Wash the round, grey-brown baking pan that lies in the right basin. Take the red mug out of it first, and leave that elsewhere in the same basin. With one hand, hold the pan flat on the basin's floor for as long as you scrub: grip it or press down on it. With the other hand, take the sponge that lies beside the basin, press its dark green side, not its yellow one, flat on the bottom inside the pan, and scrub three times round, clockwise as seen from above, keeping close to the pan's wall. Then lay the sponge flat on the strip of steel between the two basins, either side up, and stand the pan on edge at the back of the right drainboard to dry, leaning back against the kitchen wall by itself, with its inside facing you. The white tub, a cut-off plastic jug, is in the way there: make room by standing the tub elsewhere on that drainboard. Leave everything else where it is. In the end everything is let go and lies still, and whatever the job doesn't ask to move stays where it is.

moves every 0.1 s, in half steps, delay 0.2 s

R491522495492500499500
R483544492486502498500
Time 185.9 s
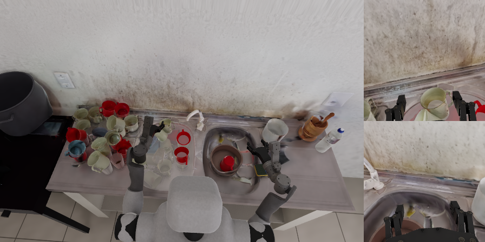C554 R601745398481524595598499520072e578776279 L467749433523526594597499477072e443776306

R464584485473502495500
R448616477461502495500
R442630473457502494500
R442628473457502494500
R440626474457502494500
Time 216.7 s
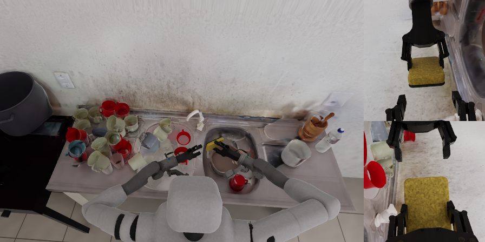C554 R550755398416499554503400503059e635706305 L527755389589500545500600499071e406755311

R540528499459542528490 L525540523451476494493
R540528495458542530490 L537548533447474493493
R540532495455544528490 L545554534444474491491
R538530495457544528490 L543556539445472493495
R538528495458542530490 L543556539445472493493
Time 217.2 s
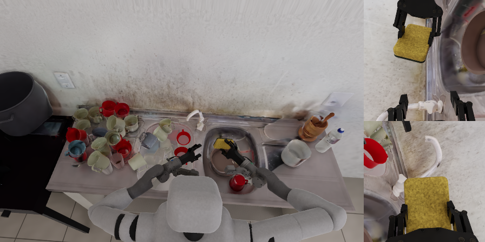C554 R562761401440505580530409529059e637707297 L531766395579518559508592461065e412760311

R538526497458542530490 L543554539445472493495
R538524499459544528490 L542554541443472493493
R536522499459544528490 L542550543445470493495
R536520499460544530490 L542552545445470493493
R536518501462542529490 L544554543445472493495
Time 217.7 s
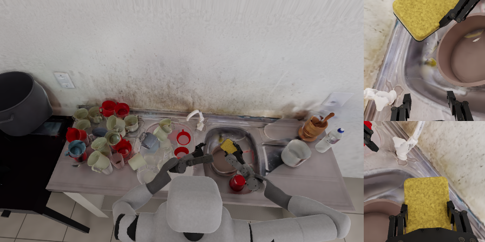C554 R574770401476533591570441540059e639706292 L542783405563549560530556423054e439769320

R537518503461542527490 L540554545445470493493
R537518505461542527490 L540554543443470493495
R537516507461542527490 L540554541443470495493
R541518509461544525490 L538554541445472495495
R541516509463544525490 L528540531459478495500
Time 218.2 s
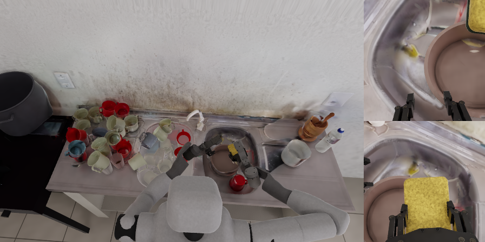C554 R585778399497564577595477522059e638705295 L553798415552574543554511416044e464764330

R541516509463544525490 L513528524474484499500
R536510511472532518490 L502514516488494502500
R526504513481522513490 L495506511
R515504506491512505490 L496502503
R507498505 L496504501e491496507
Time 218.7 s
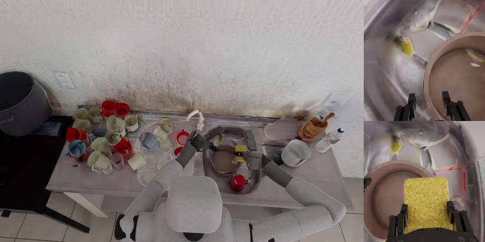C554 R592783400504584555600499495059e636703302 L558803419551580531563491423041e474754339

Le491496507
L497502504
hold
hold
hold
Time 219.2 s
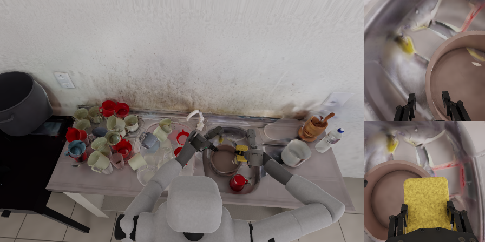C554 R594783400505585552600500491059e636703303 L558804420550581531563491423041e473754340

hold
hold
hold
hold
hold
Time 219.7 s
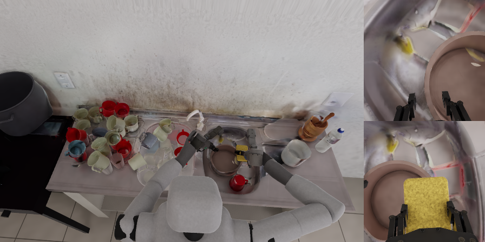C554 R594783400505585553600500492059e636703303 L558804420550581531563491423041e473753340

L504516499
L508532501
L510542499500500502492
L510542501500500502492
L510536503500500502489
L507532505500500502493
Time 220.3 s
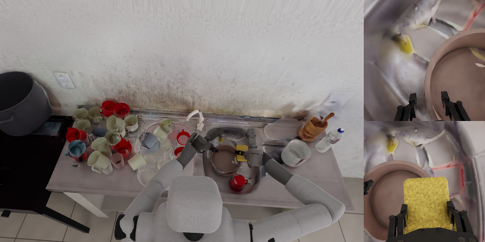C554 R594783400505585553600500491059e636703303 L560811420551580532563491423035e474753340

L503518504500500502468
L498506502500500502471
L502500500500502500483
L502500500500500500489
L502500500500500500489
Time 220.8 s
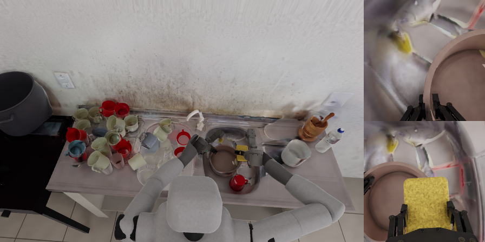C554 R594783400505585553600500491059e636703303 L561815421550581531563491423011e474750342

L502500500500500500489
hold
hold
hold
hold
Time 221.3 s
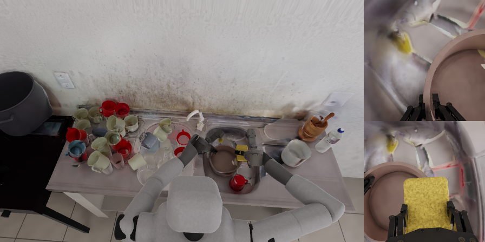C554 R594783400505585553600500491059e635703305 L561815421550581532563491423011e474750343

R482504502 L500502500
R462510503 L500504500
R442526504 L500504500
R432540501 L498504498
R447572497 L498504498
R469598498 L498504498e491492509
R491614495 L498504498e489490511
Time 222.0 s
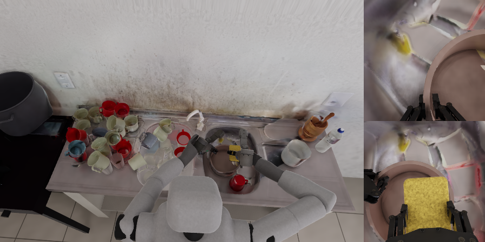C554 R581790403505584554600500492059e631706313 L561815421550580532563491423011e474749343

R497614496 L492504503
R503598496 L494504503
R503582494 L496502501
R503558496 L496502499
R501544496 L498502498
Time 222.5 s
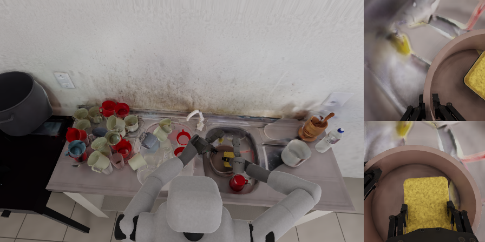C554 R580814403505585553600500491059e626714320 L561815421550580532563491423011e473748344

R500534498
R499532496 Le493490511
R499520496 Le493490509
R499510496
R499506496
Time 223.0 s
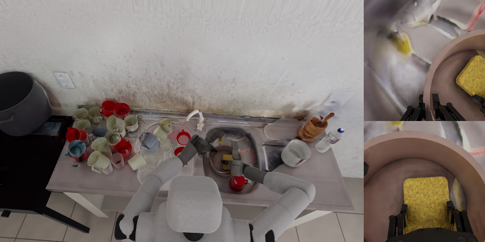C554 R581822403505585553600499491059e624717322 L561815421550580532563491423011e473748345

R501506496
R501504496
R499504496
R501504496
R501504496
R499504496
R497504474
R493504450
R471506447
R452508456
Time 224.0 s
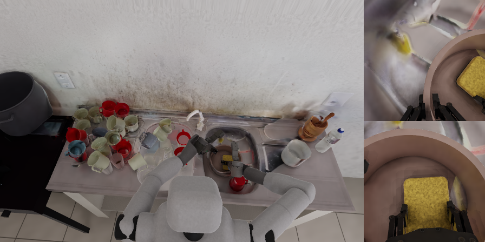C554 R580821401505584554600500491059e624718322 L561815421550580532563491423011e472747345

R435508482
R430508503
R439504528
R451502541
R480500549
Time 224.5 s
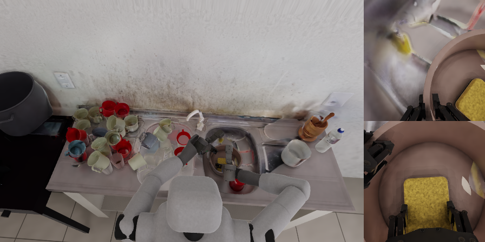C554 R570822398506584553600499490059e621720325 L561815421550580532563491423011e472747345

R503498556
R533498550
R554496539
R571494517 L501502496
R585492503504506497490 L501502496
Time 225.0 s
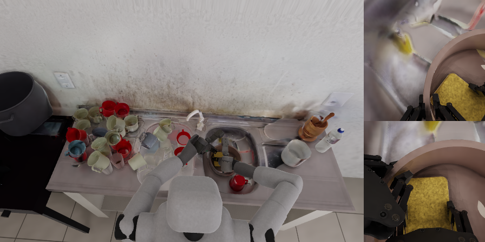C554 R567822409502586552600501494059e618720329 L561815421550580533563492423011e472747345

R573496476 L501502496
R551500455 L501502496
R523502445 L501502496
R498502438
R470504443
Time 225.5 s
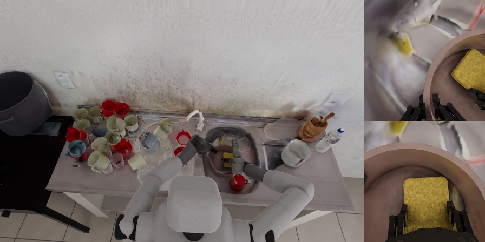C554 R582821405505584554600500491059e624717323 L561815421550580532563491423011e472747345

R455506451
R442506471
R432506487
R435504513
R439504530
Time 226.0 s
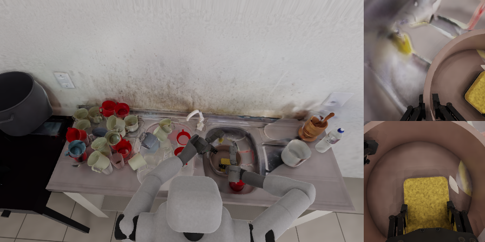C554 R573821396506584554600499490059e624719323 L561815421550580532563491423011e472747345

R464502547
R481500557
R513498555
R537494550
R559494533
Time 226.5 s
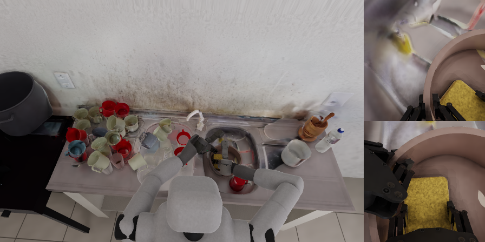C554 R566822405504585553600500492059e618721329 L561815421550580532563491423011e472747345

R574494523
R576496498
R567500473
R540500450
R524502440
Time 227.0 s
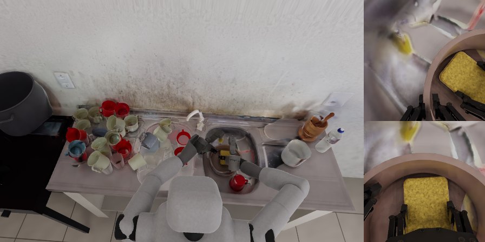C554 R579821409504584553600501492059e621718326 L561815421550580532563491423011e472747345

R494502438
R470506443
R450506458
R439508468
R432506493
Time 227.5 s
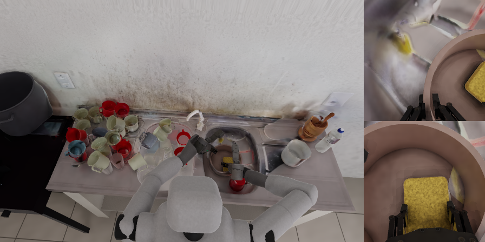C554 R579821398506584554600500490059e626717321 L561815421550580532563491423011e472747345

R433506513
R448502537e466522533
R460502548e466520531
R491500552
R515500554
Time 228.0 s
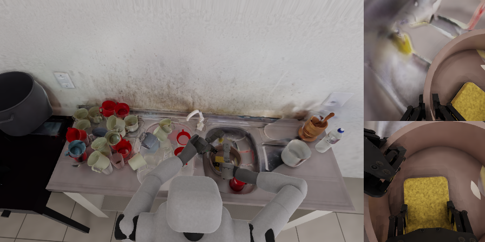C554 R566821402505584553600500491059e620721327 L561815421550580532563491423011e472747345

R545498547
R559496537
R572494513
R584492495501504496490 L501502496
R568498467 L501502496
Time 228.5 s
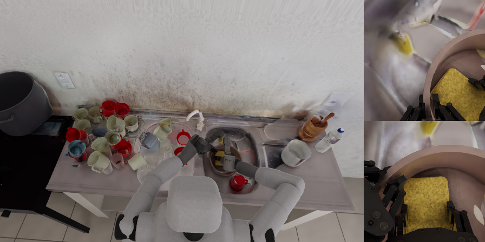C554 R573821411502585553600502493059e619720327 L561815421550580532563492423011e472747345

R544500450 L501502496
R514500442 L501502496
R488500439 L501502496
R461502449 L501502496
R450504458 L501502496
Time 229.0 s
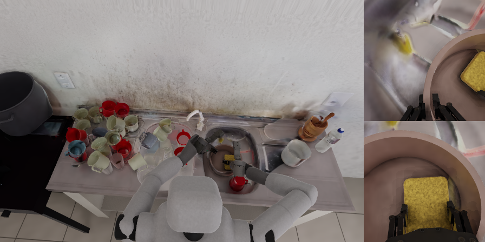C554 R582821400504585553600500492059e625718321 L561815421550580532563492423011e472747345

R439504480 L499502496
R433506499
R455488522
R482470535 L502502498
R518438530 L502502498
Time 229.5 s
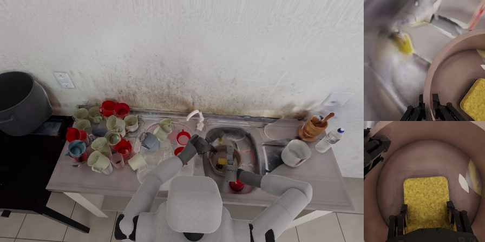C554 R570821397505585552600500492059e624719322 L561815421550580532563491423011e472747345

R539416523
R530442514
R507478509
R496500501
R496504501
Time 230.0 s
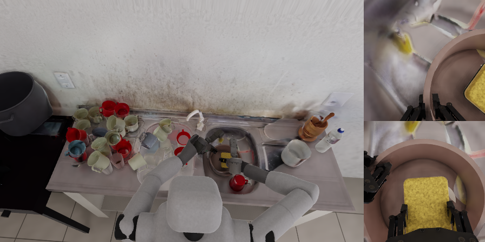C554 R575810401504585553600500492059e626714320 L561815421550581532563491423011e472747345

R500500500
R500500500
hold
hold
R498496502
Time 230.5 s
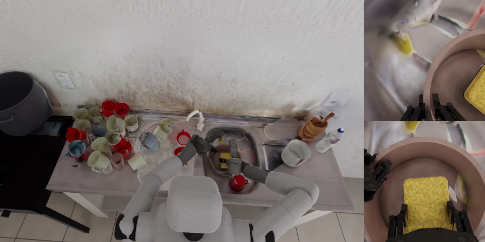C554 R575811401504585552600500492059e627714320 L561815421550581532563491423011e472747345

R498496502
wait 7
R500486500 L502502498500500500525
R500470500 L502502498500500500525
R500456500 L502500498500500500520
R500450500 L504492503502500498505
R500448502 L500474500
R500448502 L493456495e469494512
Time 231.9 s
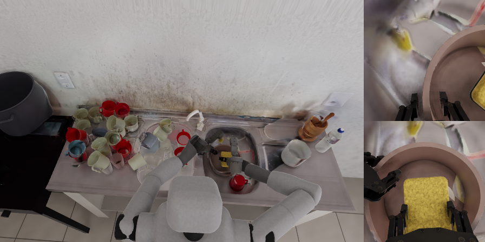C554 R575803401504585553600500492059e628712319 L560816420549581532563491423035e470748345

R496448501 L476430487502498498500e441506508
R490450499 L456410486508498499500
R475454497500498500490 L431400479515488492500
R465458495500494500490 L407402472520480487500
R428470489502486500490 L396408463520478485500e399560435
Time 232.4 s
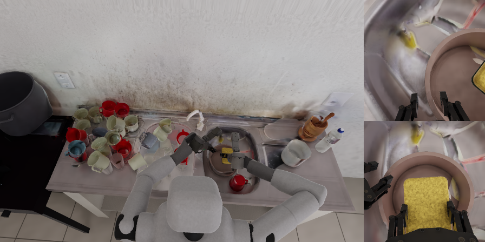C554 R573791400504585553600500492059e629708318 L553801418549580536566494425035e459750344

R399480485502482500490 L394406464520478485500e405544436
R378492478502480500490 L386406477525476489500
R378496480502482500490 L383412483524476487500
R378504476502480500490 L376424496522476487500
R380506478502480500490 L370430511523474489500e397482451
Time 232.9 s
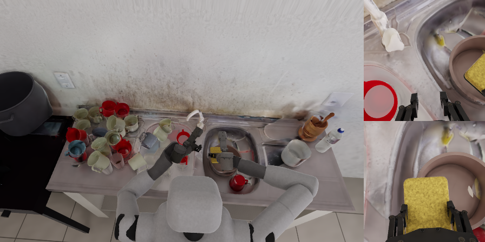C554 R549785397497584555600500505059e622708327 L522776411546563562581500441035e434762328

R411520482500484500490 L367440530523474489509e393464458
R442532490500492500490 L365450544523476491509
R477542493 L369462550519478491510
R491544493 L376466551519478491506
R502538498 L407476541516482496505
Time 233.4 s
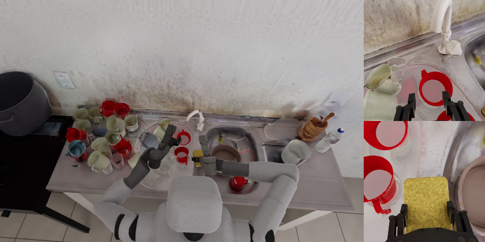C554 R529790394491583556599501516059e611711337 L490762419536545582591500459044e413759316

R502530498 L437490527508488499500
R502518498500500498514e493496507 L473494512504496497500
R500510498500500498514e493492507 L488496504
R500504498498498498510
L496498501
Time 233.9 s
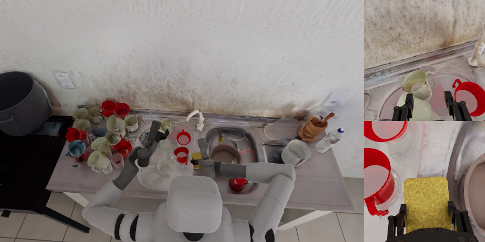C554 R529795393491583555599500516066e609714338 L477759425530538587594500467049e406755310

L496496503
R502504500 L498496502
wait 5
R500482500
R500462500
R503440504
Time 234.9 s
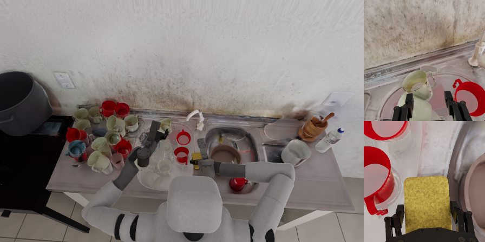C554 R529795393491584554599500516072e610712338 L476759425530537588595500467049e406755310

R506434503
R538452495498490498493
R567474487494480497493
R594506481487474496485
R600526479485470494489
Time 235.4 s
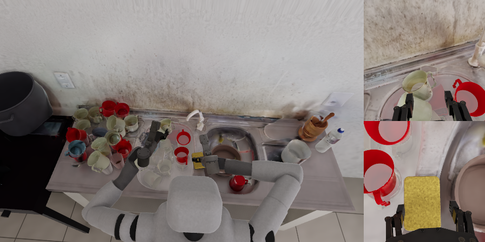C554 R536785391488586550597499524066e616707333 L476759425530537588595500467049e406755310

R584566483483470492486
R559594490483470494491
R537588489485478494491
R525564493491486495495
R508530499496492499500
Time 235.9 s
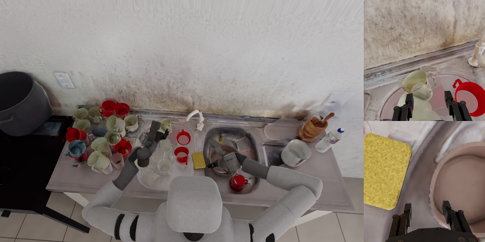C554 R552798387480592535587500549048e626705322 L476759425530537588595500467049e406755310

R504512497
hold
R500498500
hold
hold
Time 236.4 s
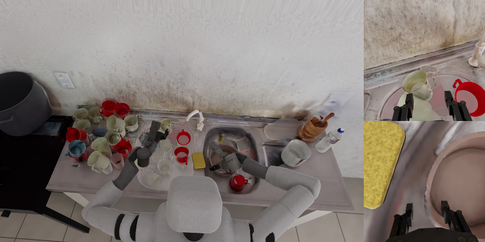C554 R554804387480593531585500553044e624708324 L476759425530537588595500467049e406755310

R499514504
R495530509
R493548511
R493556509
R495550505500500500486
R496538503500500500486
R498520502500500500461
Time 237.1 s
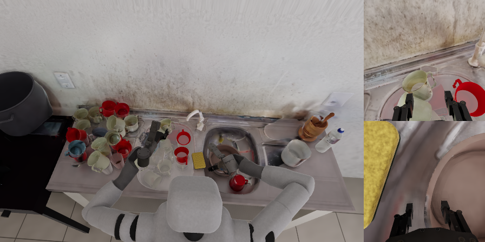C554 R552814389480593532585500553040e622711327 L476759425530537588595500467049e406755310

R500508500500500500468
R500502500500500500482
R498502498500500500491
R498500498500500500491
R498502498498500500491
